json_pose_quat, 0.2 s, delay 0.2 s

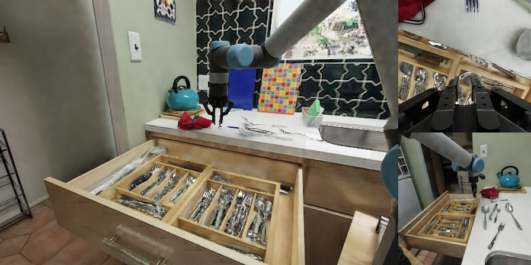R 637 -87 82, 1 0 -100, -77 -64 -1, 17. Camera 131 525 301, 67 -67 -33, -71 -71 -1
{"arm": {"position": [0.637, -0.087, 0.082], "rotation": [0.001, -0.904, 0.427, -0.005], "gripper": 0.017}}

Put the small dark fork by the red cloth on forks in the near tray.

{"arm": {"position": [0.731, -0.211, 0.091], "rotation": [0.001, -0.905, 0.426, -0.001]}}
